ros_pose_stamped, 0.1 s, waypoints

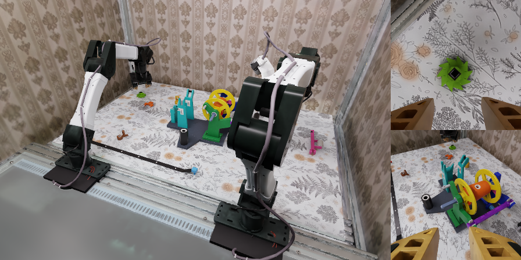R 265 -204 274, 41 79 -45, 89 -46 0, 27. L 552 407 71, 36 35 -87, 71 -71 1, 45. Camera -405 -304 598, 76 31 -58, 38 -92 0
right_pose: {position: {x: 0.2650, y: -0.2039, z: 0.2739}, orientation: {x: -0.726, y: -0.443, z: -0.450, w: 0.272}}
right_gripper: {position: 0.0272}
left_pose: {position: {x: 0.5516, y: 0.4073, z: 0.0705}, orientation: {x: -0.892, y: -0.371, z: -0.242, w: 0.094}}
left_gripper: {position: 0.0448}

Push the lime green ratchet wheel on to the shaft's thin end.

right_pose: {position: {x: 0.2655, y: -0.2040, z: 0.2737}, orientation: {x: -0.726, y: -0.444, z: -0.450, w: 0.270}}
right_gripper: {position: 0.0283}
left_pose: {position: {x: 0.5506, y: 0.4068, z: 0.0674}, orientation: {x: -0.891, y: -0.373, z: -0.240, w: 0.095}}
left_gripper: {position: 0.0439}
